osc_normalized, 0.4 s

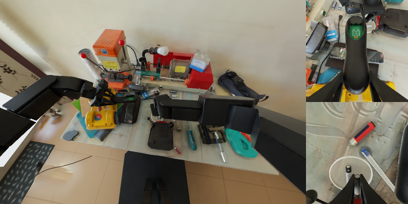R 454 -19 32, 6 0 -100, 22 -97 1, 9. L 472 226 159, 7 -69 -72, -99 -11 0, 41. Base. Camera 216 25 594, 49 -1 -87, 0 -100 1

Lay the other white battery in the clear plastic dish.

[-0.010, -0.001, -0.073, 0.000, 0.000, 0.000, 0.94, 0.000, 0.000, 0.000, 0.000, 0.000, 0.000, 0.38, 0.000, 0.000, 0.000]
